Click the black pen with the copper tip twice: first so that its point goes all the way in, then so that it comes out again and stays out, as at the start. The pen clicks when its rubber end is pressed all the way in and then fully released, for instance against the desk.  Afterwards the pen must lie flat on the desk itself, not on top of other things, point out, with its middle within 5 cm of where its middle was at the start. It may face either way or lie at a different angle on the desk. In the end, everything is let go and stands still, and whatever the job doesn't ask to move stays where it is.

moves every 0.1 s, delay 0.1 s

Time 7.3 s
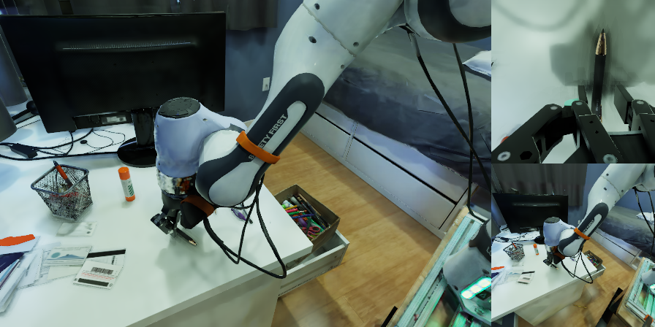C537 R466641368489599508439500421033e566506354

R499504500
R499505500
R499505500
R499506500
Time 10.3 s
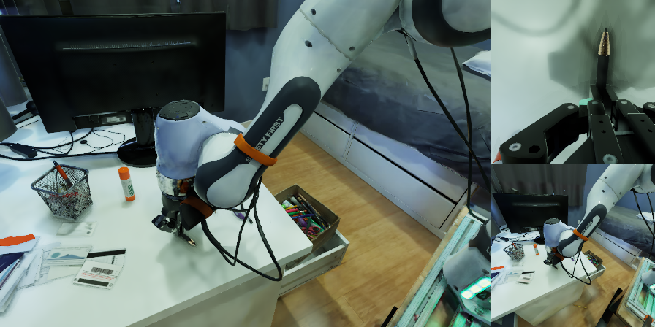C537 R466642368490599505435498424009e566507356

R510466492477511490491
R512466489475511490491
R514468485475511491491
R515469482475511491491
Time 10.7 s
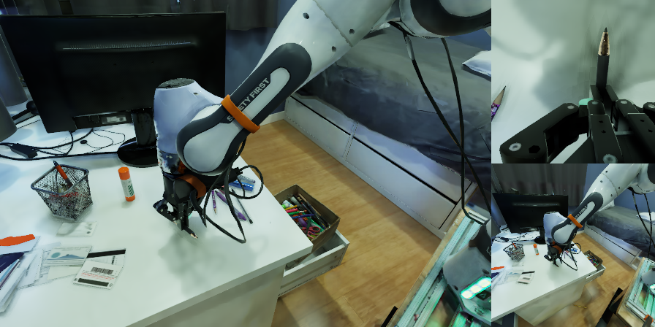C537 R469637368499599486423490436009e569506362

R517470481474511492491
R518471479474511492491
R518471479474511492491
R519471479474511492491
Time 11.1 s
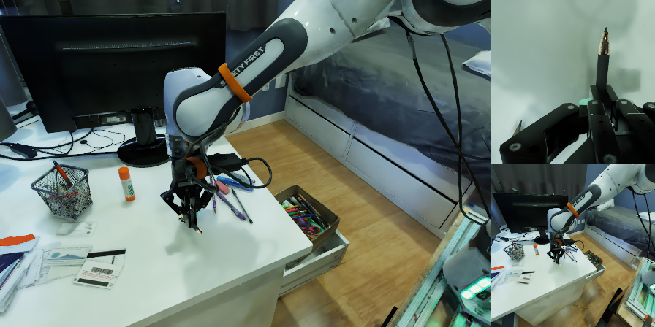C537 R476632365504594465414485452009e572506368

R518471479473511493491
R518472478473511493491
R518473478473512494491
R518474478473512494491
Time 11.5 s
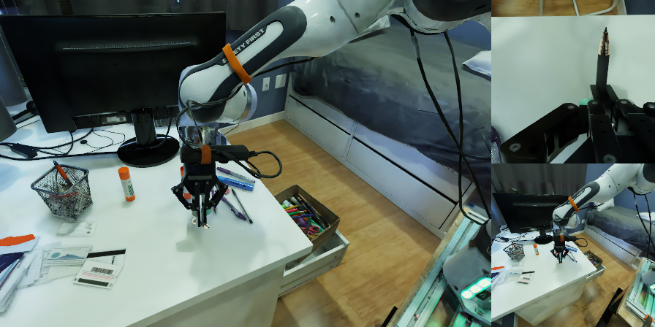C537 R483628361505582442406484470009e576506374

R518474478473512494491
R517474479473512494491
R515473480473513494491
R512474481473514493491
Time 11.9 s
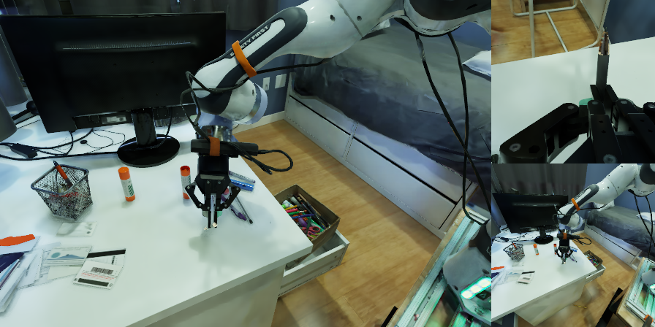C537 R489626358502568427402486485009e579508380

R510474483473514493491
R507474485473514493491
R504475486473514493491
R499475489476513495491
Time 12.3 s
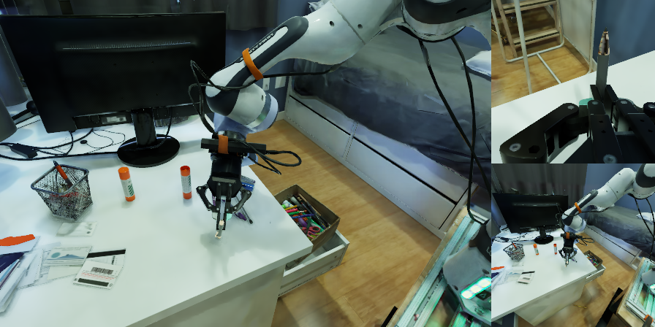C537 R494624354494548413400495504009e583511386

R496476491478511496491
R494483494484507498491
R493489496488504500491
R492497499492502502491
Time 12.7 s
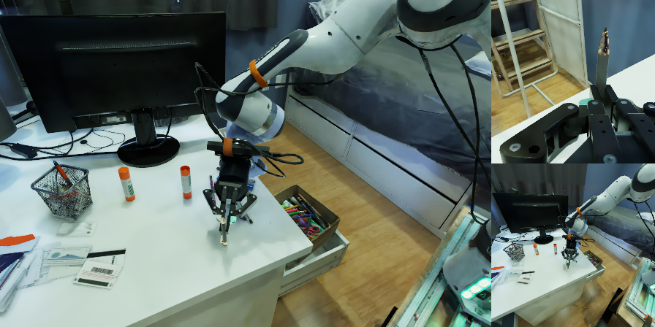C537 R495624354488537408401501513009e585515390

R493504500493501502491
R493510502494500502491
R494518506495500502491
R494524509496500502491
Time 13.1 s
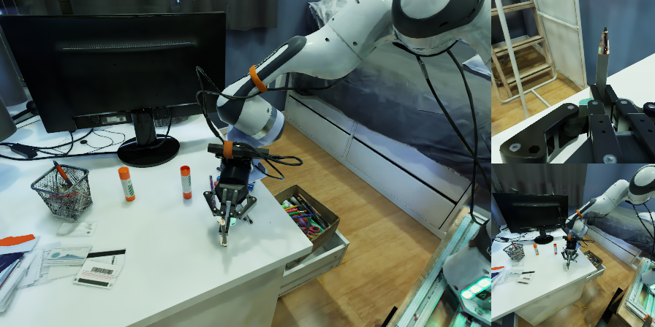C537 R495626354488533406401502513009e584519392

R495530512498500502491
R495531511
R495533511502501502491
R495532510503501502491
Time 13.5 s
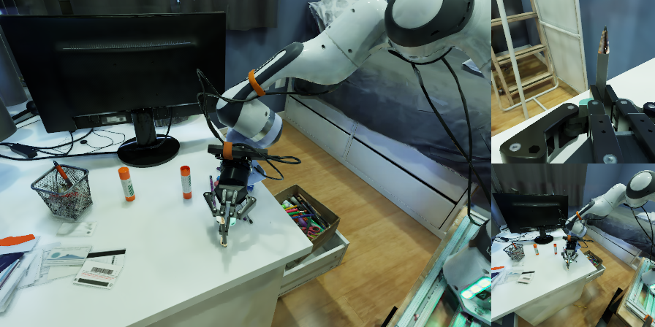C537 R495626354488528405401502513009e584522393

R495532510504501502491
R494513502505501502491
R493494495505501502491
R493483493505501502491
R493472491505501502491
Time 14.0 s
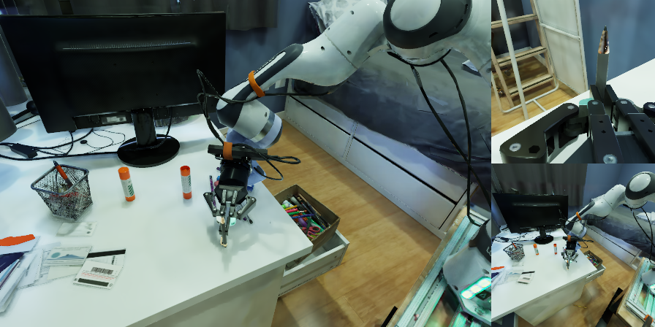C537 R495626354488528405401502513009e584522393

R493473492504501502491
R494475493502501502491
R495479495
R495482497
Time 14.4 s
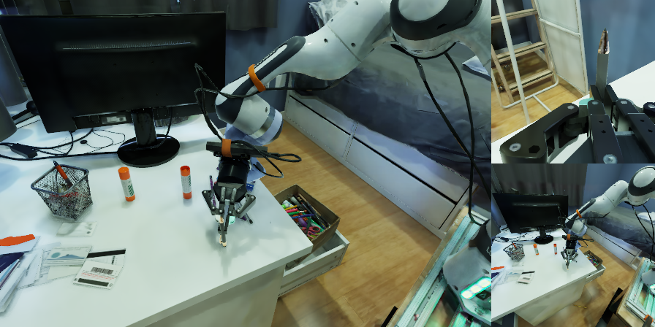C537 R494623353489531406401502512009e584519391

R495484497
R495484497
R495485498
R497488499
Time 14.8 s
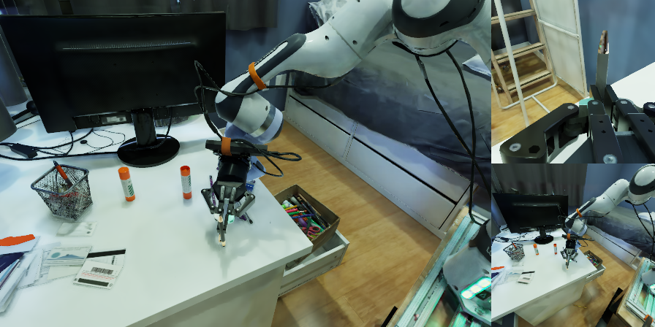C537 R494622353488531406401502513009e585517391

R499492500
R500496500
hold
hold
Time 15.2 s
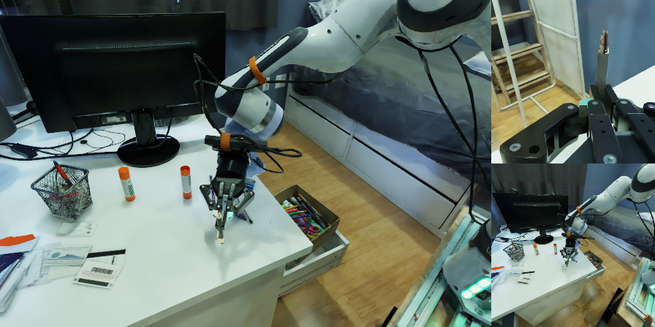C537 R493619352487532406401501514009e585515390

hold
hold
hold
hold
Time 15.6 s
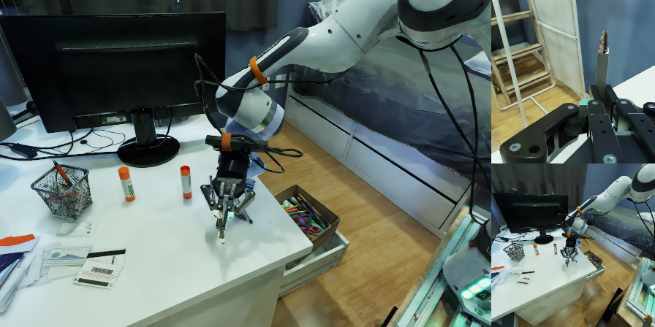C537 R493619352487531406401501514009e585515390

hold
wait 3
R499514503
R499526505
R500533509
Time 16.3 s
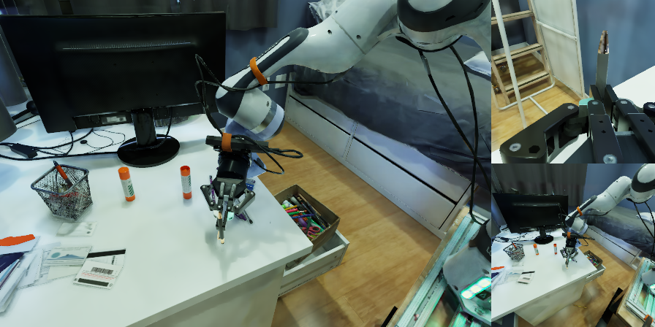C537 R493620352487531406401500514009e585516391

R500537513
R500534514
R501533514
R501529513503498500491
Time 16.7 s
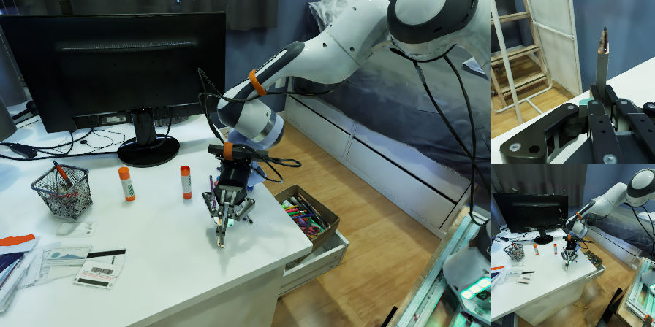C537 R493626353485527405401500516009e584521393

R501528512504498500491
R500511505505498500491
R499494498506498500491
R499484497506498500491
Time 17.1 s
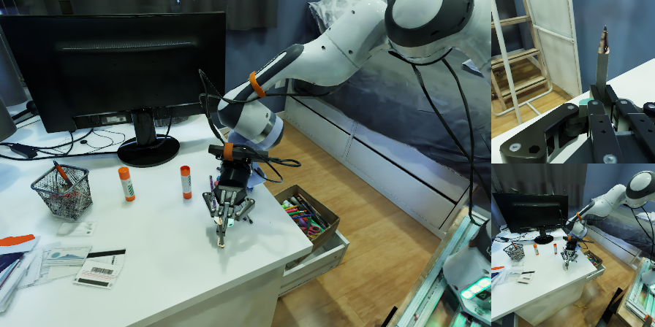C537 R493626354485526405401500516009e584522393

R499476495505498499491
R502478496509495500491
R504483498513493501491
R503490501518490503491
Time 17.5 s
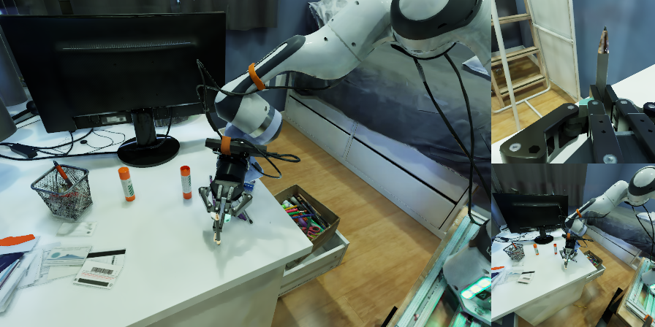C537 R491620353486530406401497514009e584518391

R502495502522486505491
R500498504525484507491
R497500505526484507491
R493503509526484507491
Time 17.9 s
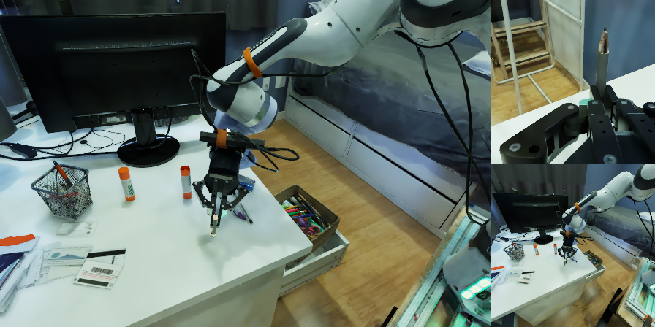C537 R490619353493544411401489503009e583512386

R491505512526484508491
R489508515526484508491
R486509517525484508491
R484510519525484508491
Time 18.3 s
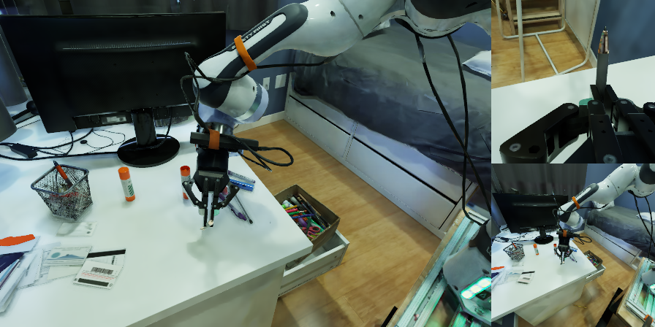C537 R486620354499563423403482486009e580508380

R482511520525484508491
R481511520525484508491
R480511520525484508491
R479511520525484508491
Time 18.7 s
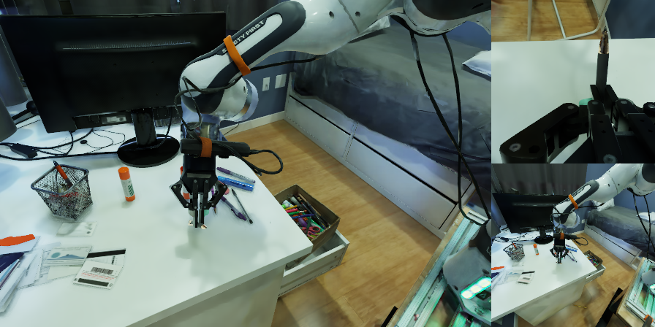C537 R479625358503581441409478466009e576507374

R479510521525484508491
R480510521526484508491
R480510521525484508491
R482510520525484508491
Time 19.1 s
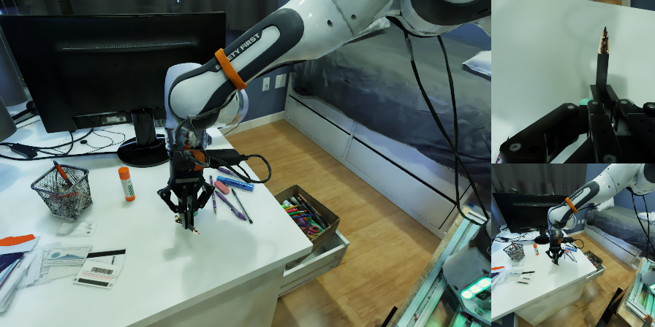C537 R473629361502591458416479451009e572507369

R483510519525485508491
R485511518525485508491
R488512517525485508491
R492513515525485508491
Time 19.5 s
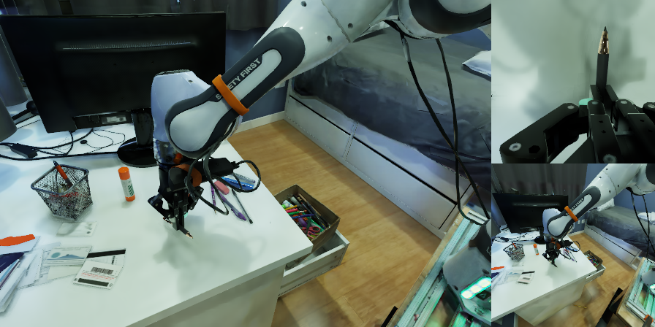C537 R466634365498598479426484435009e568507363

R495514513525486508491
R498511511522489506491
R501508509519491505491
R502504508513494503491
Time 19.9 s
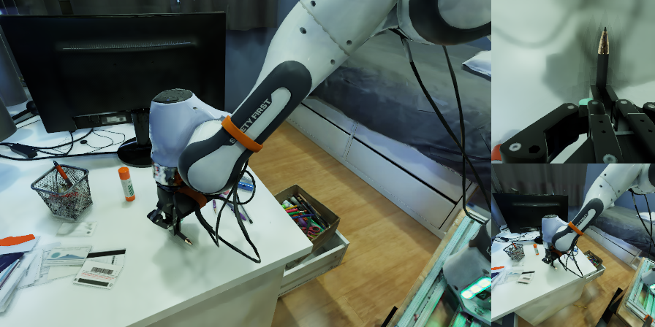C537 R464640367491600499437494423009e565508357

R502501508509497502491
R502498508506499501491
R502499509505500500491
R502499509505500500491
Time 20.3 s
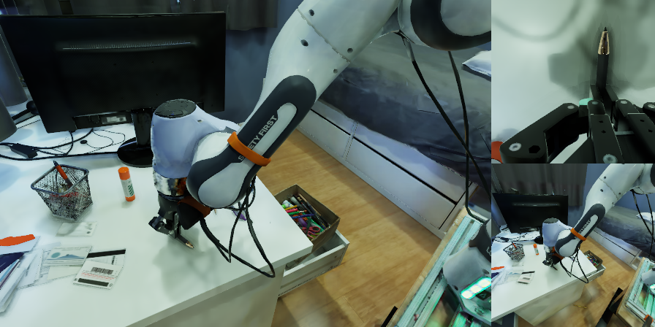C537 R464642366489599504440497420009e564508354

R502500509505500500491
R502500509505500500521
R502500509505500500521
R502500509505500500520
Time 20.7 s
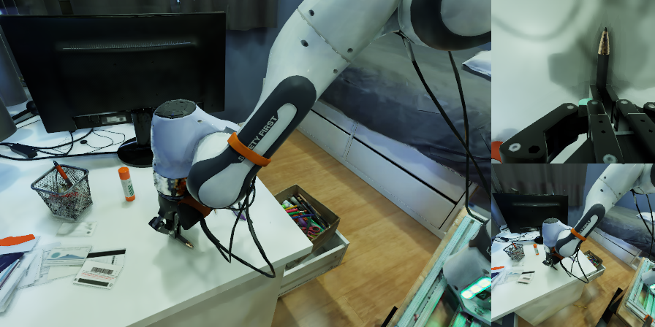C537 R464642367489599505440497420015e564508354

R501499507504500500510
R500498504503500500500
R500498502
R500498502
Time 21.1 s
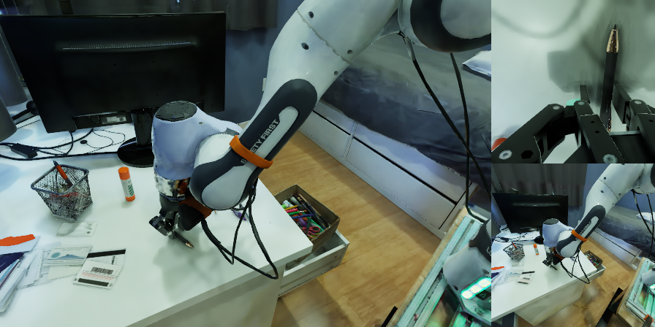C537 R464643368489599508440500420030e564508353

R500498501
R500498501
R500498500
R500498500
R500498499
R501488499
R501478499
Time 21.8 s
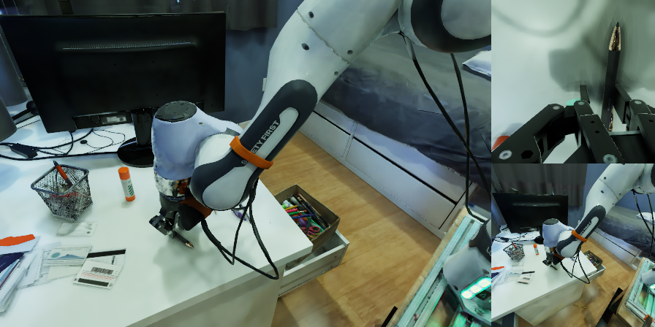C537 R464642369489599509440500420030e564507353

R504458497500500500531
R509441494500500499531
R515436491499500498540
R519437488498500497540
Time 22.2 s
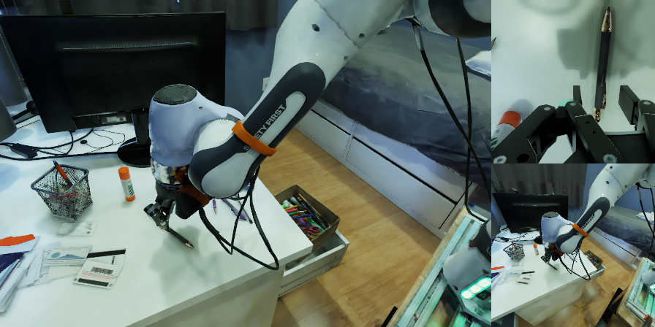C537 R462632370486598511440500420047e568502352

R519458488497500497537
R517478491497500496528
R514495493497500496519
R510503494496500497510
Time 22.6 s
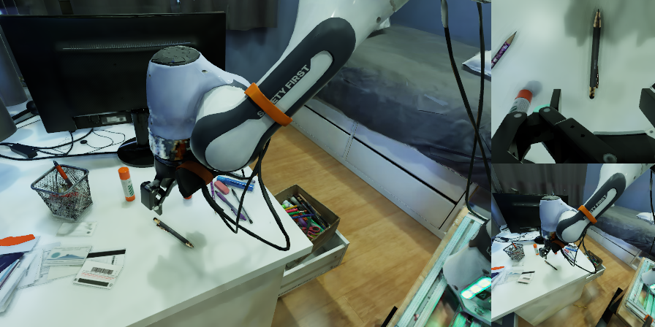C537 R465617368486598512440501420083e574493349

R507505495496500497500
R505503495496500498500
R503501496497499498500
R501500497
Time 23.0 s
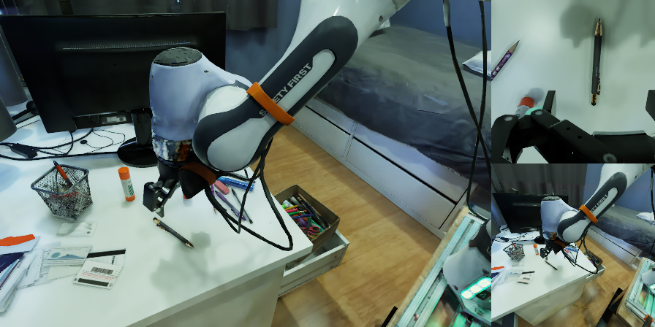C537 R467619367488599510439501421089e575493349

hold
hold
hold
R498499501
